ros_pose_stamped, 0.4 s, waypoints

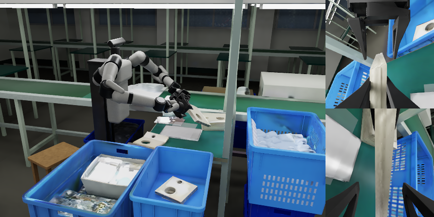R 507 -94 205, 36 78 -50, 64 18 75, 56. L 469 -22 224, 49 -84 -23, -63 -16 -76, 16. Camera 898 -1663 812, -31 89 -34, 94 33 0
right_pose: {position: {x: 0.5069, y: -0.0936, z: 0.2053}, orientation: {x: -0.400, y: -0.769, z: -0.498, w: 0.023}}
right_gripper: {position: 0.0559}
left_pose: {position: {x: 0.4688, y: -0.0219, z: 0.2236}, orientation: {x: 0.444, y: -0.647, z: 0.619, w: 0.043}}
left_gripper: {position: 0.0161}

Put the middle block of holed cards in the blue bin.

right_pose: {position: {x: 0.5138, y: -0.0894, z: 0.2006}, orientation: {x: -0.403, y: -0.769, z: -0.497, w: 0.016}}
right_gripper: {position: 0.0556}
left_pose: {position: {x: 0.4620, y: -0.0315, z: 0.2265}, orientation: {x: 0.445, y: -0.645, z: 0.619, w: 0.056}}
left_gripper: {position: 0.0000}
